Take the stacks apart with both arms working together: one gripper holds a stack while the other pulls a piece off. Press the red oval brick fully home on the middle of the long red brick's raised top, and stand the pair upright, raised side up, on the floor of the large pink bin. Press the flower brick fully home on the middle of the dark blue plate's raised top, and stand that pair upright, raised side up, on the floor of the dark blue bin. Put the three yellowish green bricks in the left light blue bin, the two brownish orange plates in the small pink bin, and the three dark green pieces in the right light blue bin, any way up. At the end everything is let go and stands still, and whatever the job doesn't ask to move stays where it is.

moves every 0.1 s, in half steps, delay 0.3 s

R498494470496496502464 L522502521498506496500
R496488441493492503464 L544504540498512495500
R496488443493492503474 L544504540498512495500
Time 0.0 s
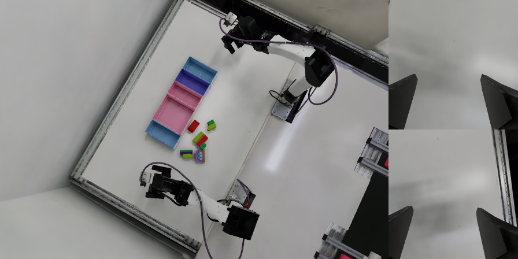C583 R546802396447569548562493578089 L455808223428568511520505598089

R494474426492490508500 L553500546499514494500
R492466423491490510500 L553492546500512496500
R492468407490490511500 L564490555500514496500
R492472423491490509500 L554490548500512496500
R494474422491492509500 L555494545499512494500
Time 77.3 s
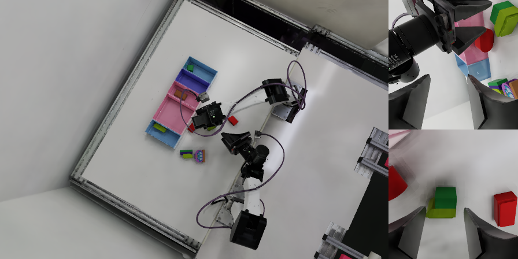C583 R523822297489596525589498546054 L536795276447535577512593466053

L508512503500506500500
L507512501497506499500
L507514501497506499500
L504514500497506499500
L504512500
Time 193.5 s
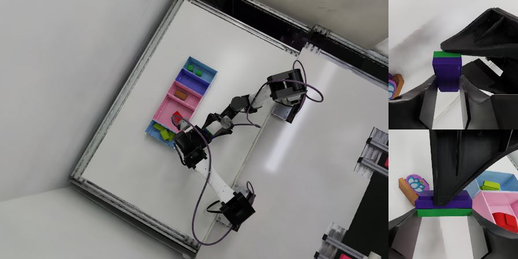C583 R517803278432506427429469563063 L516801277524576561567442546031

R502516505502502495490 L505468447492496506490
R500508529506502489490 L536490447480496509490
R498498554511504484490 L560514447469494509490
R496492579514504478490 L572538461462492508490
R494470586517500479490 L576556473456488504490
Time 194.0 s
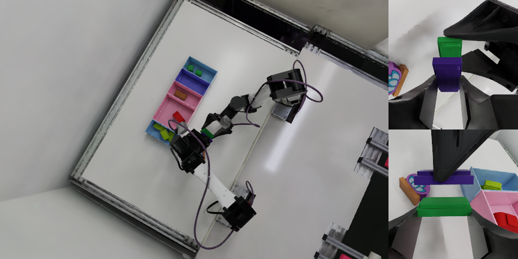C583 R517805278433508426428471563063 L514796272522576561567443547031

R493462573516494482490 L557556486458484503490
R495466568517492479490 L548558499459482505490
R501478567517490475490 L541562508457480506490
R507484565517490475490 L538562516459480505490
R507480569517490475490 L534552527460480509490
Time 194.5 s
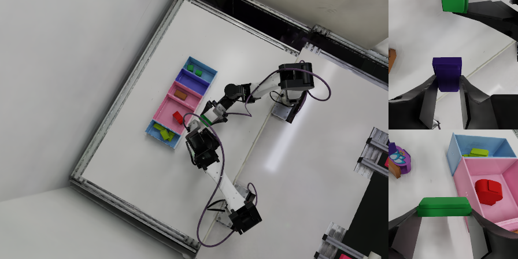C583 R514806297430526434429478567063 L526800272517586547571456555031

R508476571517490475490 L531542535465480511490
R508472567517490475490 L529536535466480513490
R509472568517490475490 L532540532464480512490
R510482568516488471490 L533542529462480513490
R513496564515490469490 L531540526462480513490
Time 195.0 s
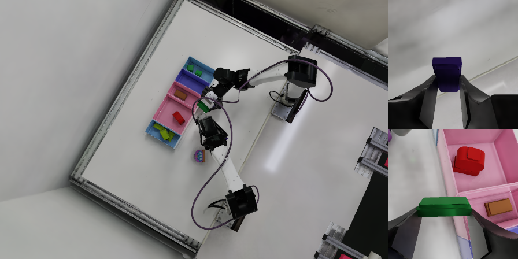C583 R513806313435544439427484566063 L534810278513594530570470565031

R516506570513490466490 L533542520462482513490
R518508571513492466490 L531542515462482513490
R514504570514494468490 L529540511464482512490
R513506573517494469490 L520540500467484510490
R514508566516494471490 L512538488474486510490
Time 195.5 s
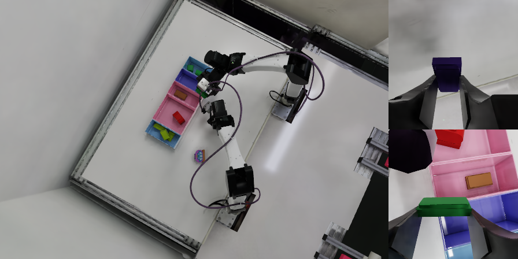C583 R511803331445562444425491565063 L542818290506599513567486573031

R514510557515494474490 L506532480477490508490
R515508548512494477490 L502526479482492508490
R515502528508494483490 L502516484485494506490
R510496522506494489490 L502514484489494505490
R507494516505494491490 L501512482490494507490
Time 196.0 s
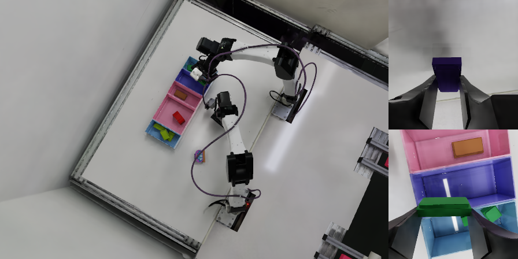C583 R510806345455574450424497565063 L545825293504600503564495576031

R502492519506496493490 L500512480492496506490
R497494519506496493490 L500514480492496506490
R498494516504496494490 L500516480491496504490
R498494514505496496490 L501520478489496505490
R499492513503496497490 L500522476489496505490
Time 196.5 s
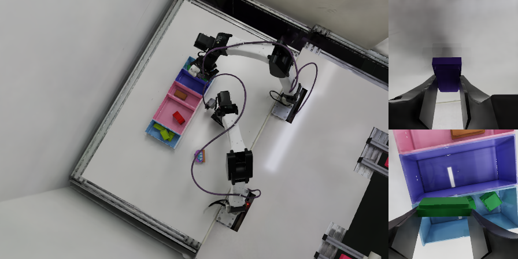C583 R512808351462580453424502565063 L545827294503600502564496577031

R499490513503496497490 L500522476489496505490
R497488508 L502520475489496505490
R498488501 L501520473487496506490
R500488496 L500520471486496504490
R498486495 L502520471486496504490
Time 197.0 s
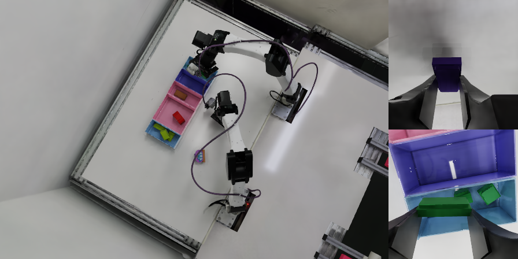C583 R511809354465582455424503565063 L545827294503600504564495577031

R496486495 L502516471486496504490
R496486495 L503510477490498502490
R496488495 L500504485495498502490
R496492495 L499500492
R498494495 L498498495
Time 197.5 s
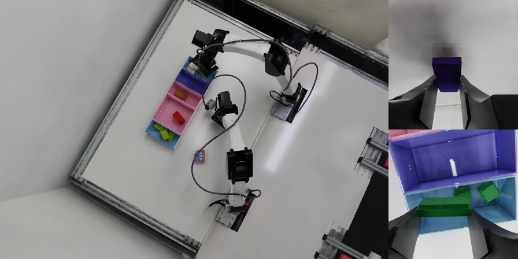C583 R512809355466583455424504565063 L545829292501600500562499578031

R498494495 L500496500
R498496495 L499494503
R498498495 L499494503
R498498496 L499494503
R498498496 L499496503
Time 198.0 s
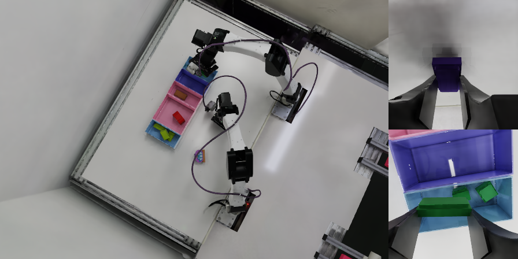C583 R512808355466583455423503564063 L545830291500600497562502579031

L499496503
L499496503
L499496503
L499496503
L499496503
L499496503
L499496503
R499504503 L499502503
R500506504 L499508503
R501514508 L501516502
R501520508 L499520503
R501534508 L500518504
R504548509 L500512504
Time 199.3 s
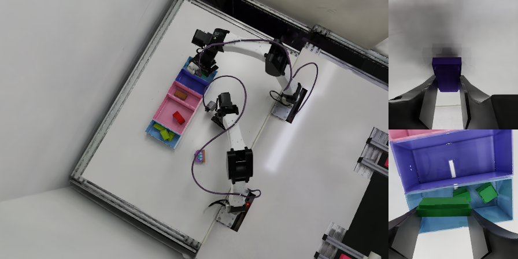C583 R511807354466582455423503564063 L545830290500600497562502579031

R508562508 L500512504500500500523
R505568506 L499510503499500498523
R501564508 L499510503499500498519
R499556507 L499510503
R499540507 L500484500
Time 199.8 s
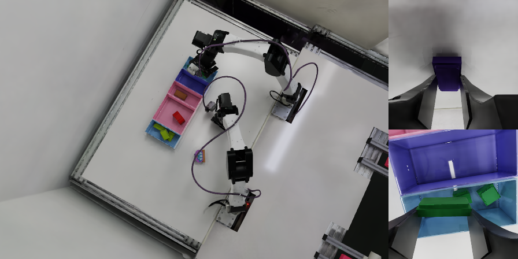C583 R512812354466582454423503564063 L545832291500600498562501579042

R501528506 L497460499499500503500
R503522507500500500514 L485448481501490508500
R506522504499500498511 L472438466506480513500
R508520503499500498509 L455442448510468522500
R506514504 L444450433512460527500
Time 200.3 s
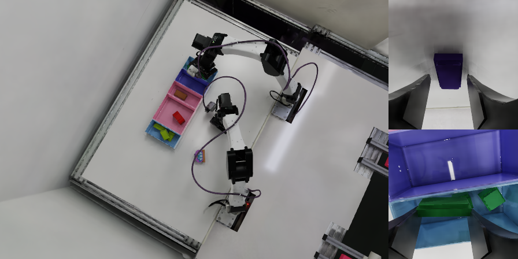C583 R511817355465582455423502564063 L545831290500600497562502579052

R503482501 L433466433514456531500
R500452500 L430480437515454533500
R500428500 L430484441515452533534
R498406501 L430484441515452535534
R500420500 L428482442518452536525
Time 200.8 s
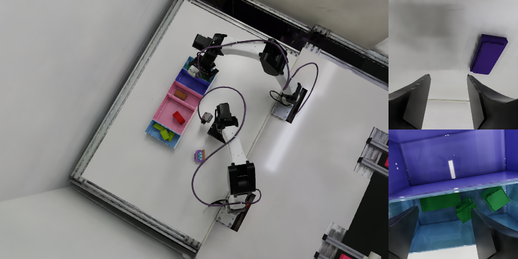C583 R512820355466582454423503564073 L539824277490599498548507588052

R507442497 L431482443517454534500
R511464495 L444484463515464528500
R509470496 L449486470511468526500
R505468498 L456488474511472524500
R502468499 L459492468508474523500
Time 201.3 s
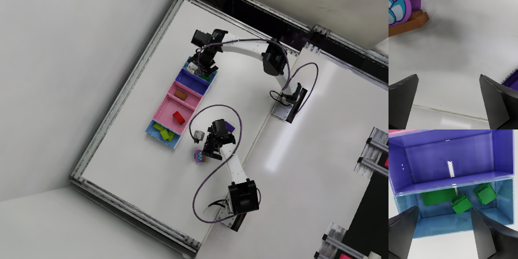C583 R511812356466582454423503563073 L528822261473596499520507598086

R500468500 L460488470507476521500
R498470501 L468488482507482516500
R498476501 L471490484506484515500
R498482501 L474492485506486513500
R498488501 L475492483504486514500
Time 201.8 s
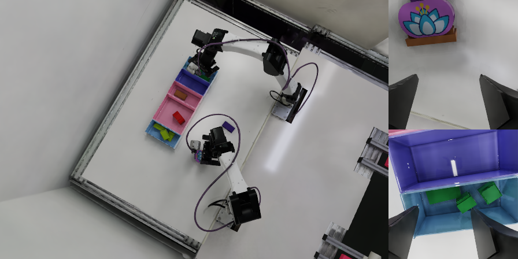C583 R512810355467582454423505563073 L524822257465594498507505600086

R498494501 L474490485504486514500
L475492483504486514500
L475492483504486514500
L478492486503490512500
L482492493505492511500
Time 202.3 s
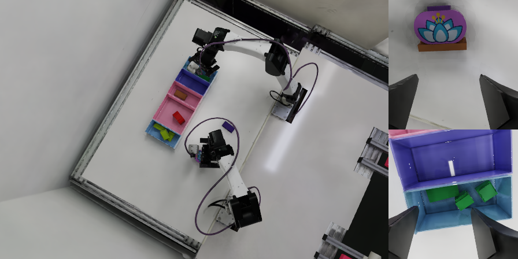C583 R512807355465582454423503563073 L521821254462592497501504600086

L485492496504494509500
L488494497503496507500
L488494497501496508500
L488494497501496508500
L488494497501496508500
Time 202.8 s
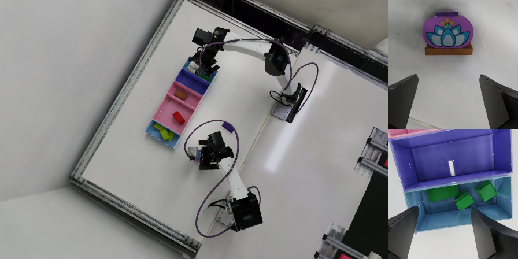C583 R512807355465582454423503563073 L520821252460591497497503600086

L492496497
L496498500
hold
hold
hold
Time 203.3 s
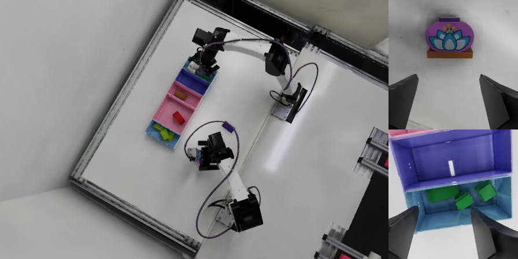C583 R512807355465582454423503563073 L518820252456590497495501600086

hold
R504500485496506491479
R510498469493512484479
R518494446486520473485
R525490428481526462500
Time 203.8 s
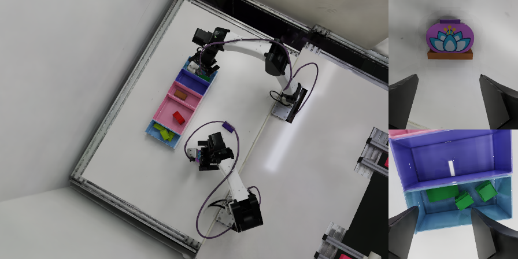C583 R512807355465582454423503564068 L518820252456590497495501600086

R529486413479528457500
R533486411477530453500
R538492413475534450500
R542494413475536448500
R540496412472536447500 L496514500
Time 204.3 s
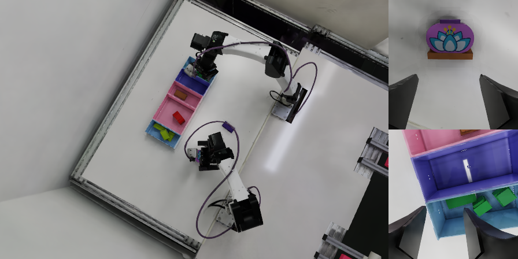C583 R514804345472582451433520571053 L518820252456590497495501600086

R537494411473534449500 L491526500497502499500
R528496431478526460500 L491528500
R525500438479524463500 L489534496
R523502444481520467500 L488534497496504500500
R522502446481520467500 L488532499497506499500
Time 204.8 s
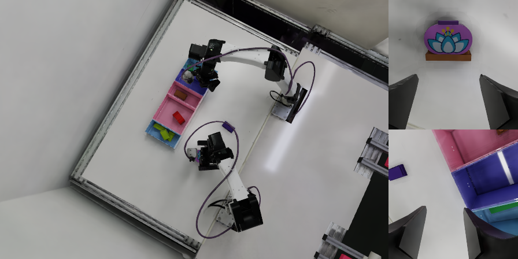C583 R519802332482582446452541578053 L517821252456590497495501600086

R522504446483516471500 L488532499497506499500
R519508459487512475500 L493522499497506499500
R519510463488510477500 L494518501
R520510467488508477500 L496518500
R521510464488508477500 L494520496
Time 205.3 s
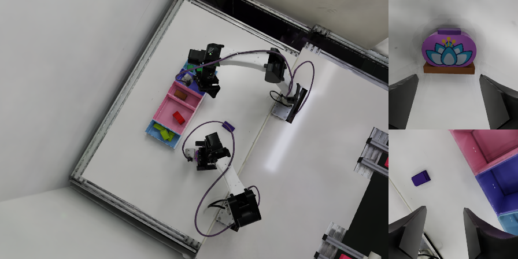C583 R521800325486580441467552579053 L515826252456590496494502600086

R523512463488506477500 L495520494
R522512462488506477500 L496520495
R522514466488506479500 L497518497
R521514473491504480500 L498514496
R519514478493502484500 L500510496
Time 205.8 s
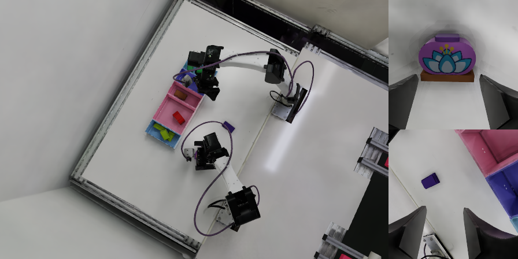C583 R521799321487578439474557578053 L514829252455589496495502600086

R518512481494500485500 L502508495
R516514482494500487500 L502508495
R516514482494500487500 L504508494
R513514485495498489500 L504508494
R511512491496500491500 L503506497
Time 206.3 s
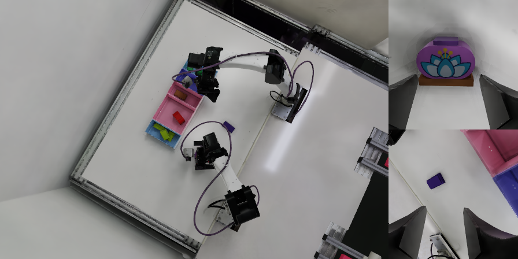C583 R522799320488577438478559578053 L513830252455589496495501600086

R505510496498500495500 L502502499
R503510501
R501510502
R501510502
R501508502
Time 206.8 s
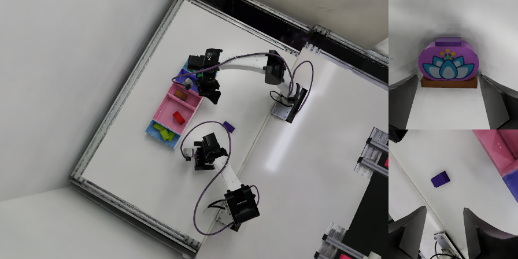C583 R524799318491576436480562576053 L513831251456590496497503600086

R499504503
hold
R496498502
R496498502
R496498502
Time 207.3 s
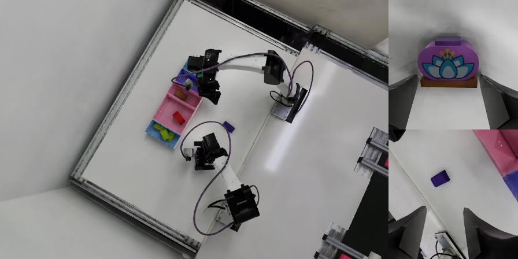C583 R524801318492576436481562576053 L514831251456590496497503600086

R496498502
R496498502
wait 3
L501500502501500502466
L501500502501500502466
L500500500501500502475
L498500501501498502490
L497500499501498502490
L500500500501500502490
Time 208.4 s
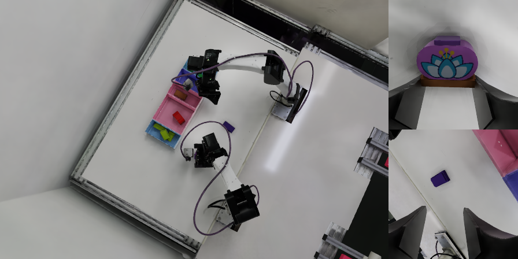C583 R524801318492576436481562576053 L514831251456590496497503600063

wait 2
L500484504502502504490
L500468511504506505490
L503462527510518513490
L506458543517528519490
L508462558520538526490
L508470562521542528490
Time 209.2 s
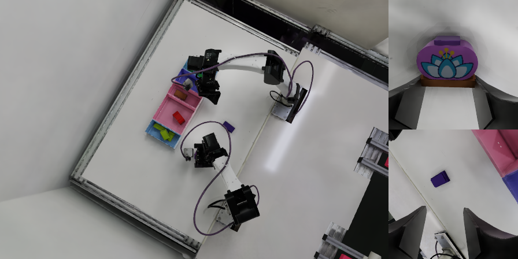C583 R524801318492576436481562576053 L514829252455589498498502600063

L504474564522542530490
L500472570525542532490
L499466577528544534490
L501462581531544535490
L501460585532546534490
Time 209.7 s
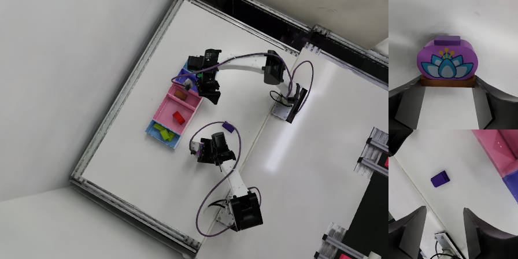C583 R524801318492576436481562576053 L517826261446582518520492598063

L501456585532544534490
L501454587532546534490
L506450592535546535490
L510450592535548535490
L513454593534548533490
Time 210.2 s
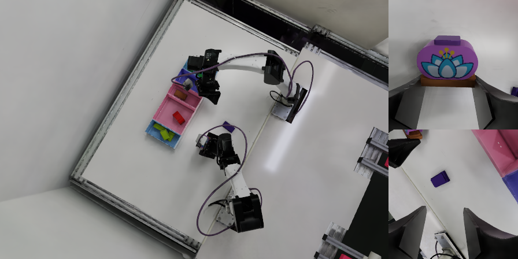C583 R524801318492576436481562576053 L518824271442570542545484588063

L517458593534550531490
L519458592534550531490
L523454591535552530490
L524450592538552531490
R494500492 L525446592538554531490
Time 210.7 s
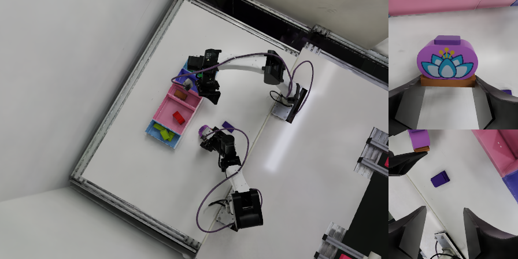C583 R524801318492576436481562576053 L519821282444553564567483572063

R486498484 L522444589538552531490
R486498484 L518446571533542525490
R484498474 L515446559529534522490
R485500472 L514448551526528519490
R483498472 L514452546523524518490
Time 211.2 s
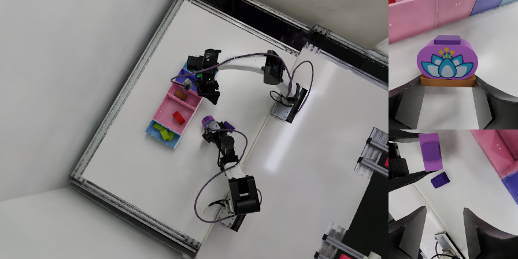C583 R523800317491576436481562576053 L522820293456538581584484553063

R484500474 L512460541522522514490
R489500481 L508460538519518513490
R491500484 L506460532517516510490
R491500484 L504460529517512508490
R488498483 L504462529516510506490
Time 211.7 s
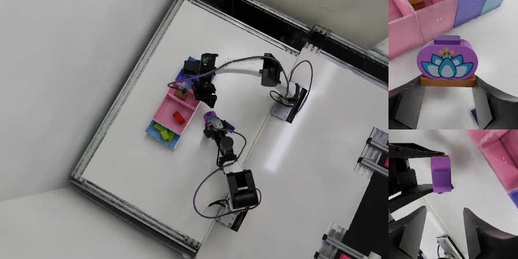C583 R520800313492576436480562576053 L523818297463530588590487542063

R487498482 L505464526514510507490
R491500484 L505466526514510507490
R495500489 L504468524513508505490
R501502493 L500474520511504504490
R502500495 L499482513508502503490
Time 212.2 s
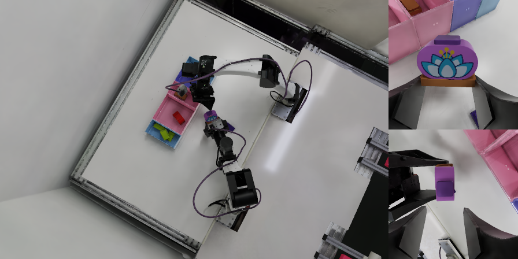C583 R517800310491576436481562576053 L524816299466526590592488538063

R502500495 L500492504
R502500495
R502500495 L499504498
L499504498
L499506498
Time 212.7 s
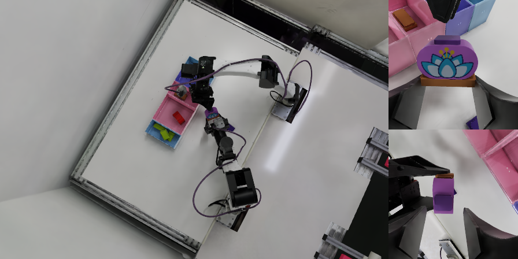C583 R517800310492576436481562576053 L524813302468520593593488535063

L499506498
L499504498
hold
hold
hold
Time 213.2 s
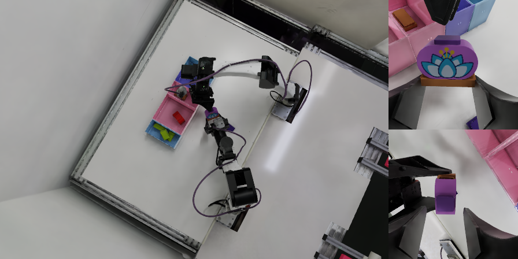C583 R517800309492576436481562576053 L524813301468521592593488535063

R504506498
R506510493501504497500
R508518488501506497500
R508520483500506500500
R502508486502506504500
R497494488502504510500
R494482492502504514500
R497482493502502514500
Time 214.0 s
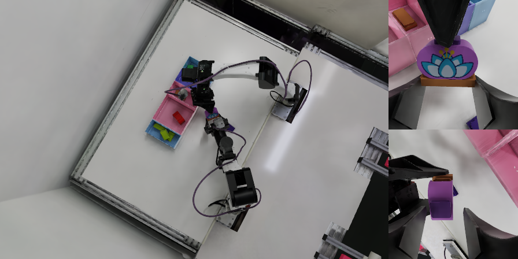C583 R520806307496576435487564576053 L524813301468521592593488535063

R497484493501502513500
R497488493503500512500
R499492492502500510500
R500488491502500510500
R498482495502500510500
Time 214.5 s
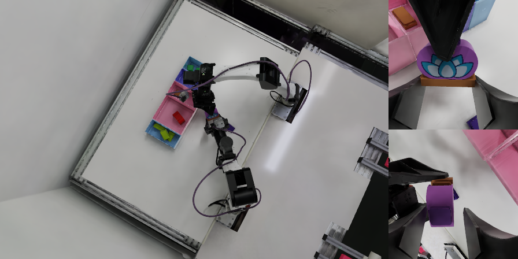C583 R520808306494576435488564576053 L524813301468521592593488535063

R496478500503500512500
R495476502503500512500
R496476502503500512500
R498476501502500510500
R498478501501500508500
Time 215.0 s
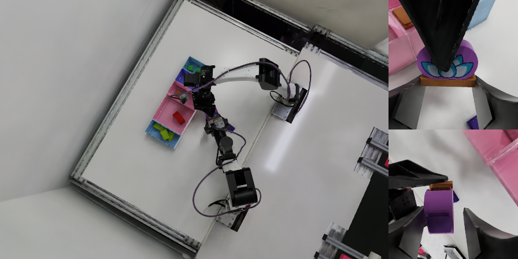C583 R520810304495576435488564576053 L524813301468521592593488535063

R496486502501500506500
hold
R500506500
R502506499
R502506499
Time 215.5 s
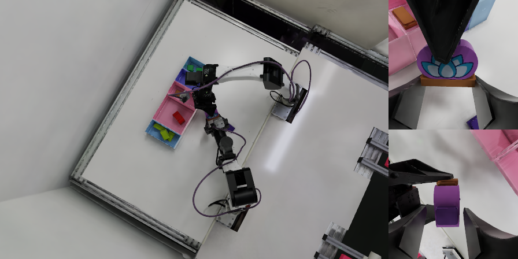C583 R520806304490576436484562577053 L524813301468521592593488535063

R502504499
hold
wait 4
R500504500499500498468
R500504500499500498468
R500504500499500498477
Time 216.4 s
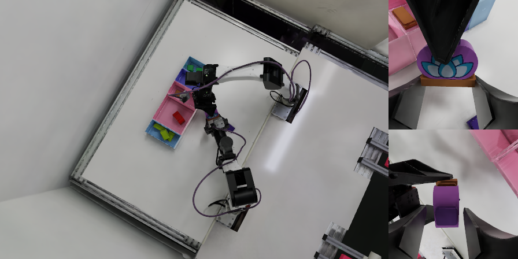C583 R520806304490576436484562577053 L524813301468521592593488535063

R501502497499500498490
R501502497499500498490
R501500497497500499490
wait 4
R498492505
R494484511
R492474517
R486468522
R487464525 L500506500
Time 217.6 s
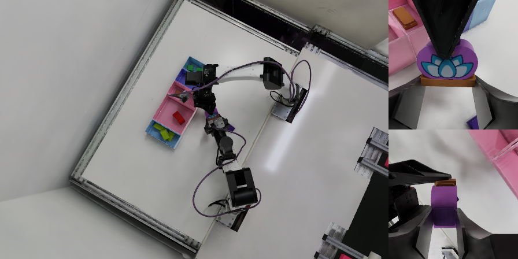C583 R520807305490577437484562577031 L524813301468521592593488535063

R484462529 L501512497
R489462529503506503490 L504520494493502499490
R493462529507510506490 L505526491490502498490
R506472519516522506490 L488520473488502497490
R519476513526534508490 L470508457488502497490
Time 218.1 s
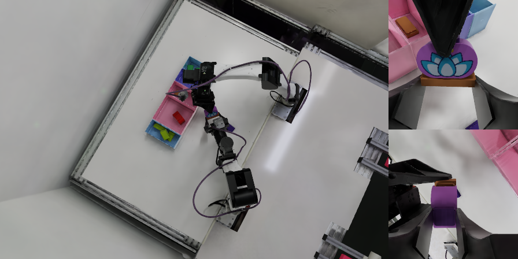C583 R519802306493577437486562577031 L523809303467516593593487535063

R525478506533540510490 L451482443
R515476504535540515490 L443456440
R496478500532536518490 L453452449505504502490
R495492504533536516490 L459462448502508504490
R497500508534538513490 L462472445499510503490
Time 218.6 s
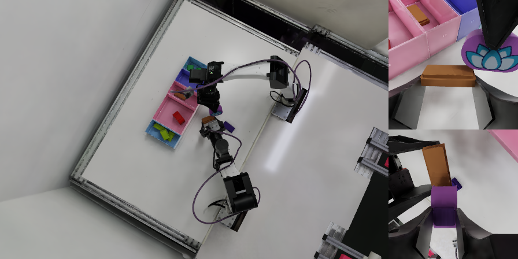C583 R526801306487583446499555584031 L516810295465523591591487539063

R498498510532538514490 L465474446497510503490
R503492507535542515490 L464470448499510503490
R505488506538546516490 L469472450499512503490
R511490504540550517490 L485486465497512503490
R511492504542552516490 L498496481497510503490
